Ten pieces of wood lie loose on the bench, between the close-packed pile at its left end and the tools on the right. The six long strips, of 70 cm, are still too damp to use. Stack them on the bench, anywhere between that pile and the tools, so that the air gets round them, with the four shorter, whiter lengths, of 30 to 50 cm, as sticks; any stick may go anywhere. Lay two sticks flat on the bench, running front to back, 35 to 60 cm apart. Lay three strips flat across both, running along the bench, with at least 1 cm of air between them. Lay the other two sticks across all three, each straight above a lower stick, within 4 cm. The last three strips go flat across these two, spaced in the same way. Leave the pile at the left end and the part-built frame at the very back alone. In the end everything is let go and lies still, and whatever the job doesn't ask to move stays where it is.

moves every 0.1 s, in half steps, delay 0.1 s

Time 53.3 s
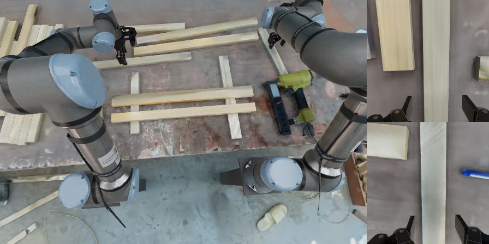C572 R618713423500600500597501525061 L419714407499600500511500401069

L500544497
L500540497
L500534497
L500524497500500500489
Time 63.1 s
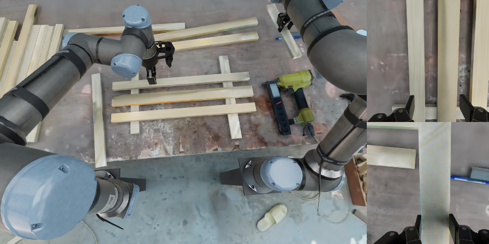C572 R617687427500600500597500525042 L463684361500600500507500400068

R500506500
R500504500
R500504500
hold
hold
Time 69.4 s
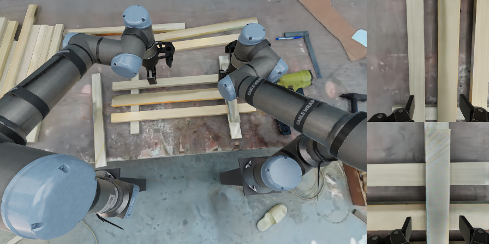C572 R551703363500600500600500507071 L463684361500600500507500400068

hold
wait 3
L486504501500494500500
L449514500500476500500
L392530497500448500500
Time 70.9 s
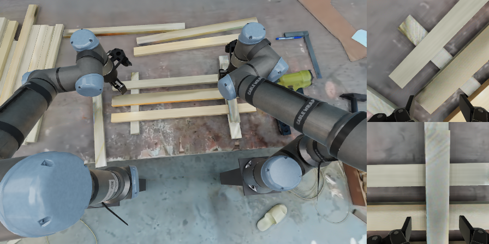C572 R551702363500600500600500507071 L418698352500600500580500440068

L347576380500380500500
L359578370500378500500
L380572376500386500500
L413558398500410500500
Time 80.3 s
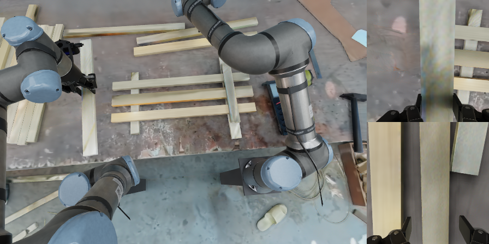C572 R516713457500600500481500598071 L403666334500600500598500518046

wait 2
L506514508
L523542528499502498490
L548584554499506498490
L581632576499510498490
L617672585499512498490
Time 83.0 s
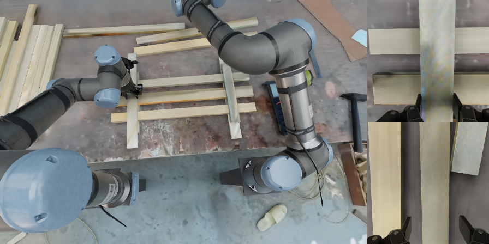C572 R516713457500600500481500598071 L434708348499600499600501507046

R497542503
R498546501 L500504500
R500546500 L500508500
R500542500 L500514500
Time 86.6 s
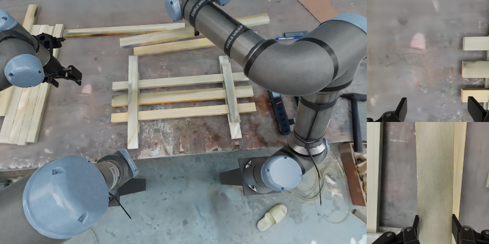C572 R510680420500600500481500598048 L381670345500600499600500507087

hold
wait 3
R494502492
R478508469
R455516431500502500490
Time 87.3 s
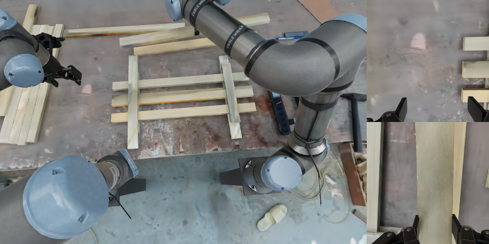C572 R509679419500600500481500598048 L381670345499600499600501507087

R430528384500504500490
R412538337500506500490
R403550293500508500490
R407560257500510500490
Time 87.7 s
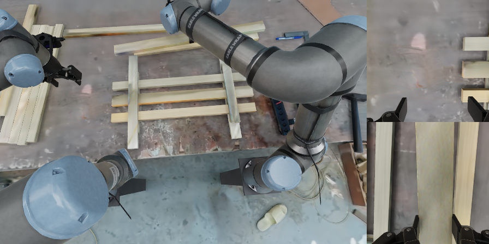C572 R500682405500600500482500598048 L381670345499600500600501507087

R432550301500508500490
R447556284501508502490
R463564273500510503490
R480572252500510503490
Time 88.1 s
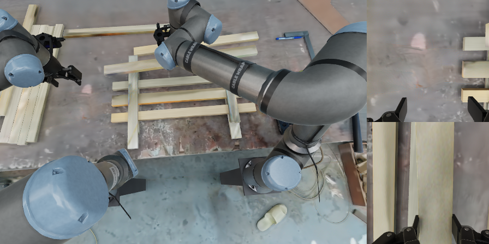C572 R492688381500600500486500599048 L381670345499600499600501507087

R492560301498508501490
R509564303500508500490
R523564315500508500490
R531564321500508500490
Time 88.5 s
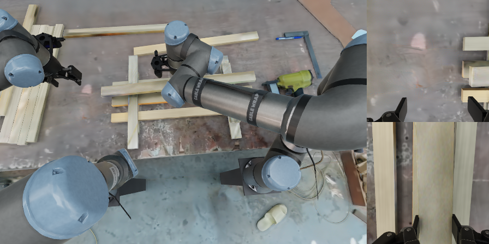C572 R490696352499600500490500599048 L381670345499600499600501507087

R535560343500506500490
R533548378
R526532420
R516520453
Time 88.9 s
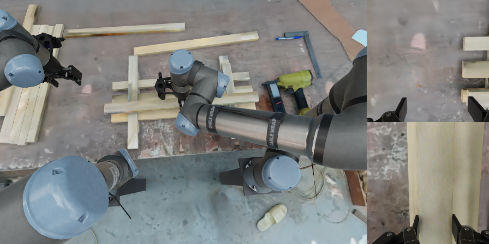C572 R494702336499600500492500600048 L381670345499600499600501507087

R510512477
R506506488
R503504495
R503502497
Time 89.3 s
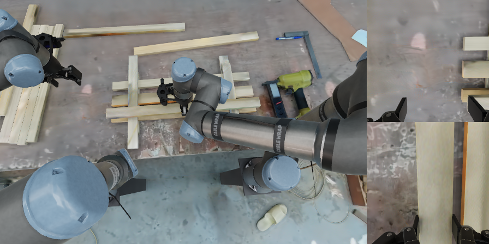C572 R495704332499600500492500600048 L381670345499600499600501507087

hold
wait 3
R497504500
R495510497
R495516497
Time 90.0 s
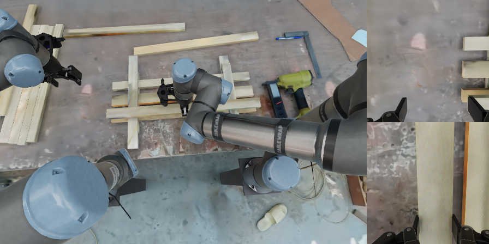C572 R495704332499600500492500600048 L381670345499600499600501507087

R497524497500502497490
R499524498
R499526498
R500522500
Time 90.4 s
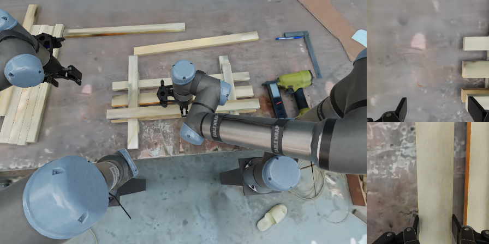C572 R495707331500600500493500600048 L381670345499600499600501507087

R500518500
R500512500500500500517
R500508500500500500517
R500506500500500500517
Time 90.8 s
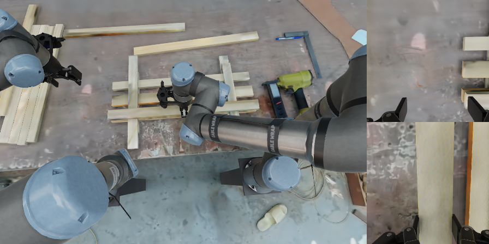C572 R495708331500600500493500600048 L381670345499600499600501507087

R500504500500500500517
R500482500500500500513
R500458500
R503438516500500500509
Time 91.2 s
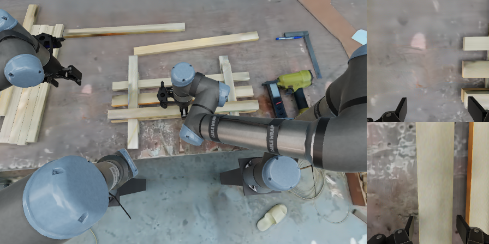C572 R495708331500600500493500600064 L381670345499600499600501507087

R505422535500500500509
R506436533500500500509
R504454527500500500509
R504472517
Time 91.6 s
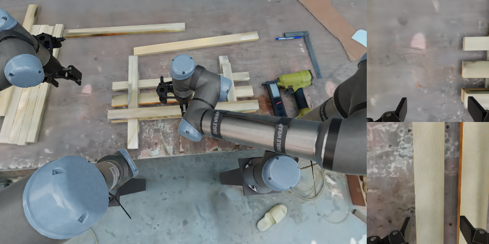C572 R495701334500600500493500600073 L381670345499600499600501507087

R502484509
R501490504
R500492503
R500494503
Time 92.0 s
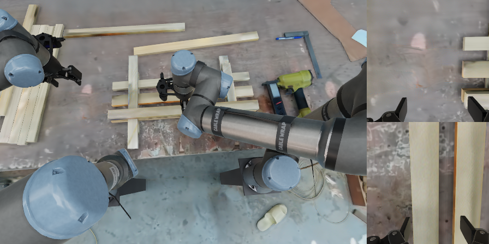C572 R496699335500600500493500600074 L381670345499600499600501507087

hold
hold
hold
hold
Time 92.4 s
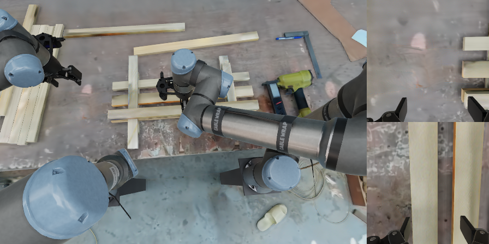C572 R496698336500600500493500600074 L381670345499600499600501507087

hold
R496500511
R485498545
R472494597500498500500
R463494661500496500500
R463498728499494498500
R476510789499494498500
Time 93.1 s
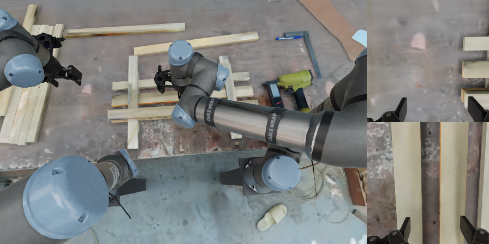C572 R493697346500600500492500600074 L381670345499600499600501507087

R488512741
R513528772500494500500
R520526700
R546540735500494500500
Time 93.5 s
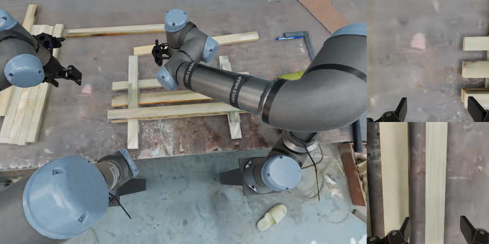C572 R490698377500600500490500600074 L381670345499600499600501507087

R577556764
R569548717
R594560732499496498500
R610568722499496498500
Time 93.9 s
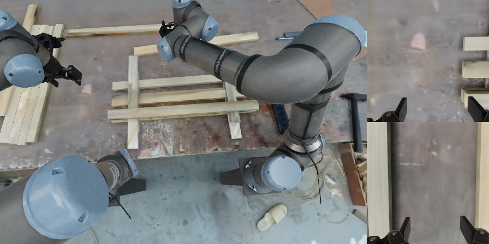C572 R496703405500600500488500599074 L381670345499600499600501507087

R591556671
R596556654
R577546615500496500500
R556534579
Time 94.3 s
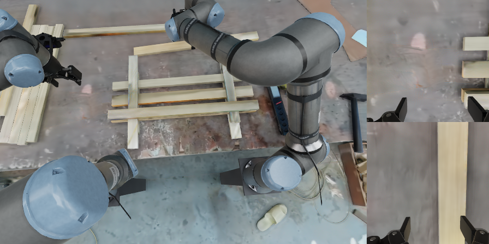C572 R509710430500600500487500599074 L381670345499600499600501507087

R536524548
R520514525
R509510511
R504506505
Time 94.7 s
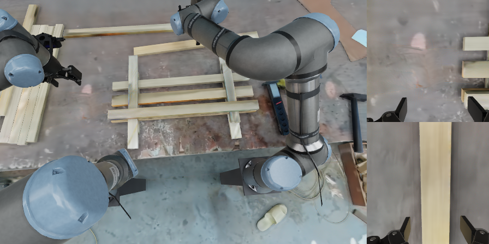C572 R513712435500600500485500599074 L381670345499600499600501507087

R501506502
R502504499
hold
hold
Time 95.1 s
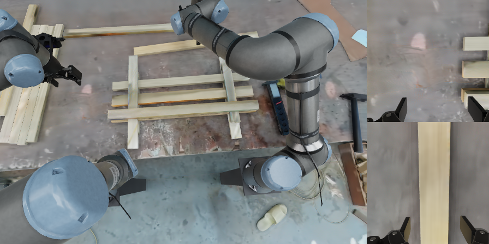C572 R513713436500600500485500599074 L381670345499600499600501507087

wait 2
L499498508500502500500
L496494527500510500500
L490486557500520500500
L483478593500534500500
L480474634500548500500
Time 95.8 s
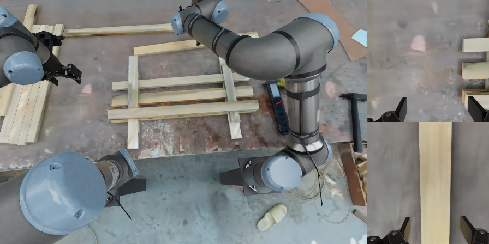C572 R514713435500600500485500599074 L381670348499600499600501504087

L480474673499560498500
L483482709499572498500
L491496741499582498500
L502514768500592500500
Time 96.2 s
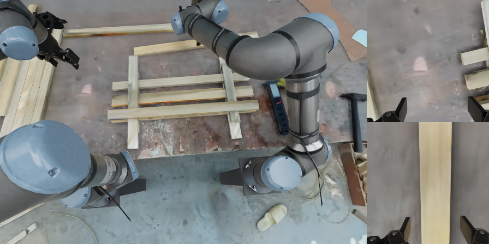C572 R514713435500600500485500599074 L378667367500600499598500480087

L506518711500572500500
L520538723500576500500
L536560733500580500500
L555586753500590500500
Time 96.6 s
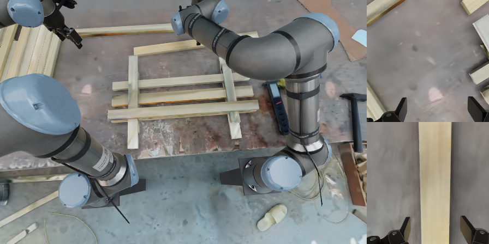C572 R514713435500600500485500599074 L379669398500600499584500446087

L549574702500572500500
L565596705500576500500
L579614701500578500500
L596636705500584500500
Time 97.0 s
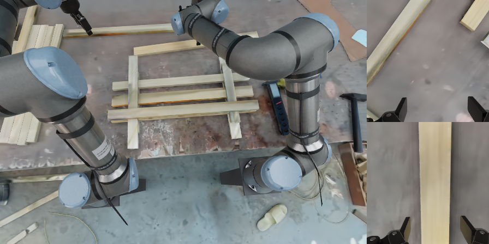C572 R514713435500600500485500599074 L384678422499600500565500424087

L582612660500568500500
L590624651500568500500
L595628634499566498500
L600634625499564498500
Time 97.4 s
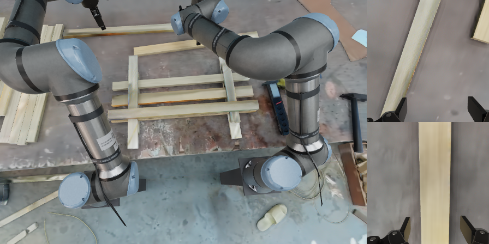C572 R514713436500600500485500599074 L395692444499600500538500408087

L599632610499560498500
L589616588500552500500
L569588563500538500500
L546558538500526500500
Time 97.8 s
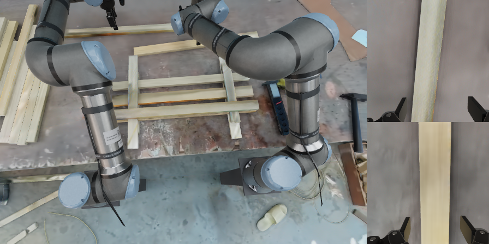C572 R514713436500600500485500599074 L406707457500600500514500401087

L528534521500514500500
L513518510500508500500
L507510505
L504506502
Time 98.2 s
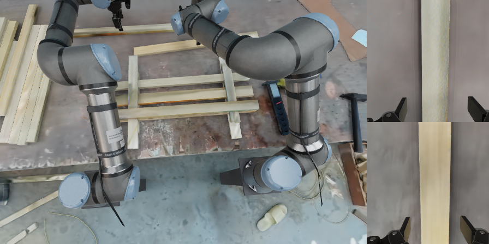C572 R514713436500600500485500599074 L410712461500600500506500400087

L503504500
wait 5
R498512501
R498522501
R497532503
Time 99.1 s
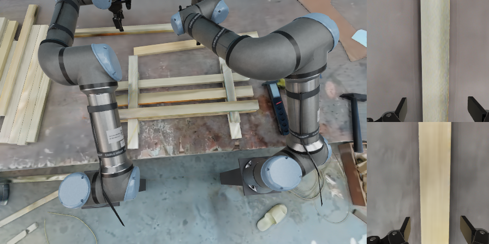C572 R513713436500600500485500599074 L410713461500600500505500400087

R498540501
R499544498
R499546498
R499540498
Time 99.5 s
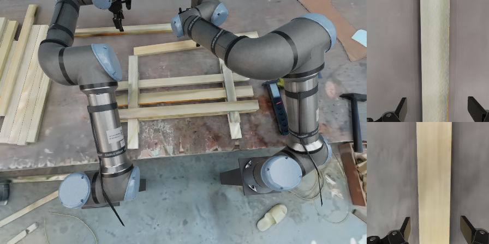C572 R513717436500600500485500599074 L410713461500600500506500400087

R499536498
R499526498499500498489
R502518499499500498489
R502510499499500498480
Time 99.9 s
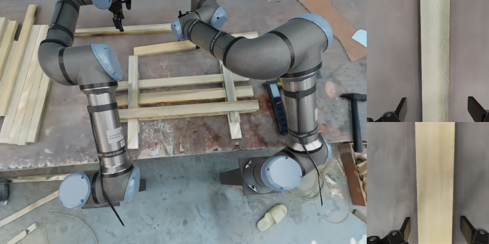C572 R513721436500600500485500599074 L410713461500600500506500400087

R502506499500500500481
R500504500500500500491
R500504500500500500491
hold
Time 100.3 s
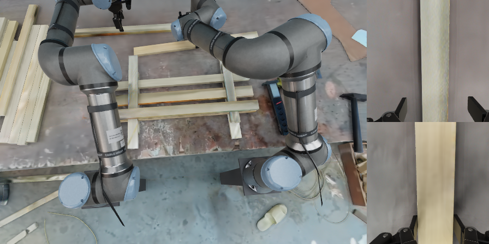C572 R513721436500600500485500599054 L410713461500600500506500400087

hold
hold
hold
hold
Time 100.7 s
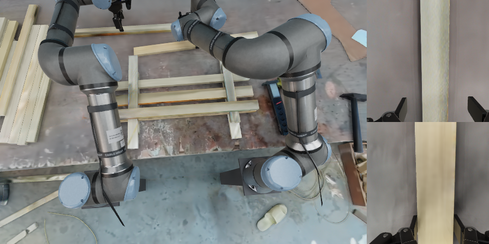C572 R513722436500600500485500599054 L410713461500600500506500400087

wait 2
R500498500500500500460
R500498500500500500460
R500498500500500500460
R500496500
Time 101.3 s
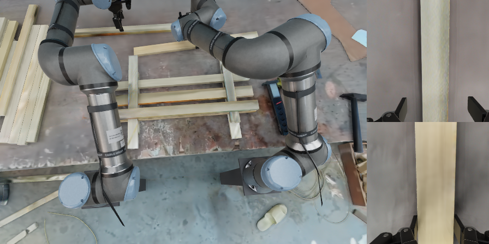C572 R513722436500600500485500599052 L410713461500600500506500400087

R500484500500500500460
R500470500500500500460
R500436500500500500460
R498402501
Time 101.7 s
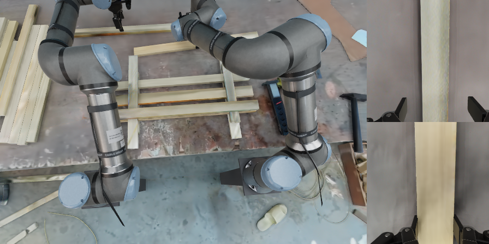C572 R513721435501600500485501599051 L410713461500600500506500400087

R497374503
R498360501
R498386501
R498418501
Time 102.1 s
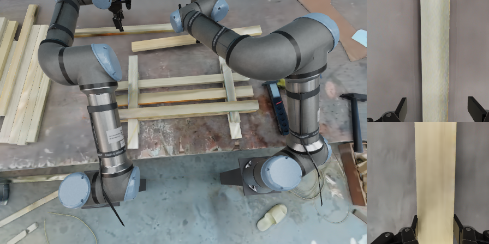C572 R513707436501600500485501599051 L410713461500600500506500400087

R498450501
R498472501
R497482503
R497490503
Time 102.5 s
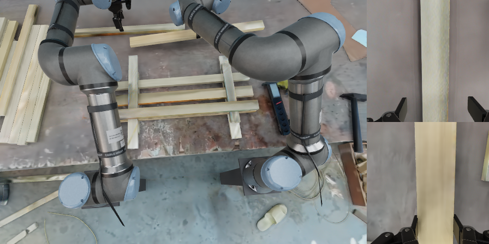C572 R513702436501600500485501599051 L410713461500600500506500400087

R498494501
hold
hold
R500504500
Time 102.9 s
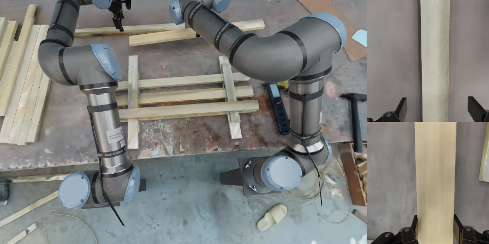C572 R513700436500600500485500599051 L410713461500600500506500400087

R500506500
R500506500
R502506499
R502504499
R502504499
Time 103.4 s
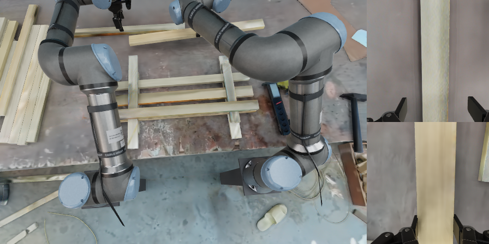C572 R513700436500600500485500599051 L410713461500600500506500400087

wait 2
R492500491
R474496462
R445490416500504500490
R415482363
R395478309501506502490
R389480260501506502490
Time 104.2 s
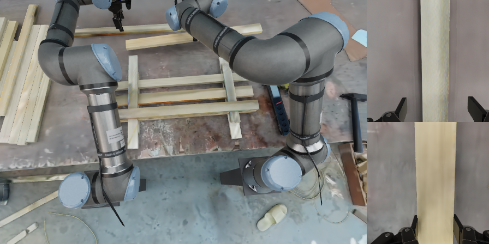C572 R508700427501600500486500599051 L410713461500600500506500400087

R416484303
R426488277500506500490
R443496261500506500490
R457504236500506500490
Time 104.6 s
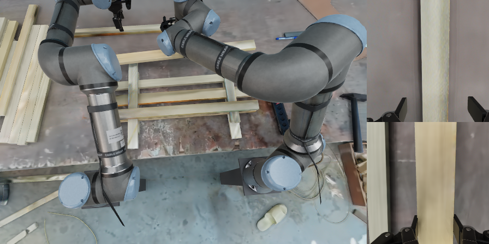C572 R495699398501600500489500599051 L410713461500600500506500400087

R472504289
R490510293501506502490
R504514310
R512516326
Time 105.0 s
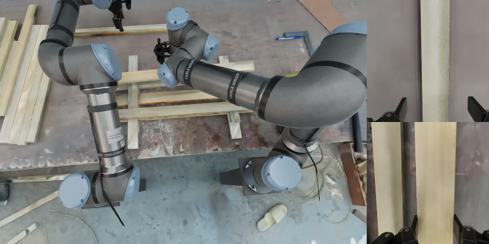C572 R492700371501600500491500600051 L410713461500600500506500400087

R515514359
R512508403
R508504443
R503500472
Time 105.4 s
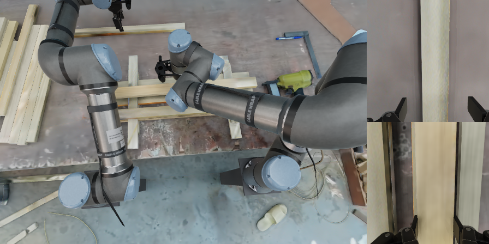C572 R493702356501600500492500600051 L410713461500600500506500400087

R500498487
R499496496
R499496498
R499496498
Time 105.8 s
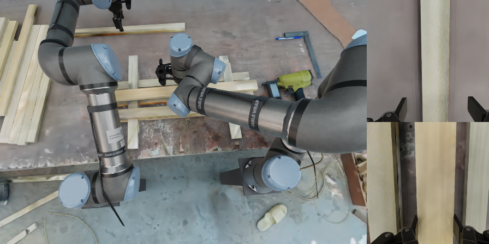C572 R494702353501600500492500600051 L410713461500600500506500400087

hold
hold
hold
hold
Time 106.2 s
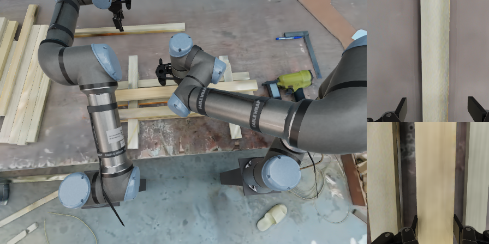C572 R494702353500600500492500600051 L410713461500600500506500400087

hold
L500510500500500500482
L500520500500500500482
R500508500 L499532498500500500482
R500516500 L499540498
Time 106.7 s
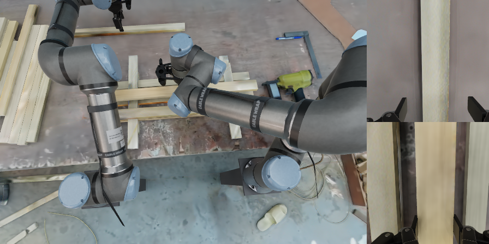C572 R494702353500600500492500600051 L410714461500600500506500400081

R500524500 L499546498500500500494
R500530500 L499548498
R500534500 L500542500
R500534500 L500538500
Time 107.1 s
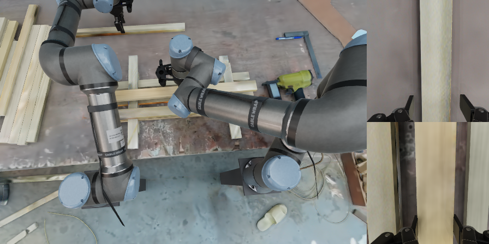C572 R494704353500600500492500600051 L410719461500600501506501400069

R500532500 L500528500497500500489
R502530499 L502518499497500500489
R502524499 L500512497497500500480
R502520499 L500506500500500500480
